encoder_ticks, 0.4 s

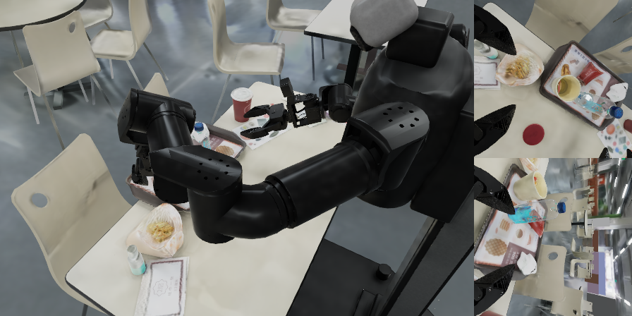R joints 12 -22 11 -124 -17 31 4, 494 -127 157, 86 38 -35, 40 -92 0, 92. L joints -97 62 -95 -104 64 65 -29, 493 266 221, 19 -28 -94, -82 -58 1, 92. Camera -26 755 967, 38 -62 -69, -86 -52 0
2181,1802,2176,642,1856,2403,2090,92,943,2755,971,867,2774,2793,1722,92

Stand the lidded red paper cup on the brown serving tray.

2213,1810,2031,761,1838,2302,2135,92,943,2755,971,867,2774,2793,1722,92
